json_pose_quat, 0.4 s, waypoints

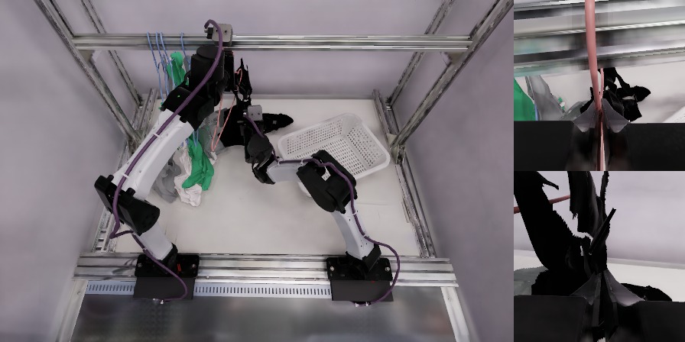R 482 48 219, 97 9 22, 9 -100 1, 4. L 452 104 419, 96 -12 -24, -13 -99 0, 4. Camera -178 4 957, 50 2 -87, 2 -100 -1
{"right": {"position": [0.482, 0.048, 0.219], "rotation": [0.035, -0.623, -0.032, -0.781], "gripper": 0.004}, "left": {"position": [0.452, 0.104, 0.419], "rotation": [0.041, 0.785, -0.048, 0.617], "gripper": 0.004}}

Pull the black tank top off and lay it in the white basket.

{"right": {"position": [0.481, 0.053, 0.221], "rotation": [0.045, -0.619, -0.040, -0.783], "gripper": 0.000}, "left": {"gripper": 0.000}}
